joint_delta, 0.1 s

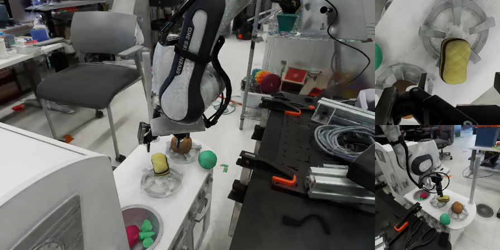R joints 9 64 -6 -102 11 176 42, 624 1 120, 18 -6 -98, 71 70 9, 87. Camera 291 522 598, 36 -76 -54, -90 -43 0

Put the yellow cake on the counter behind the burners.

R491572503577502498514501
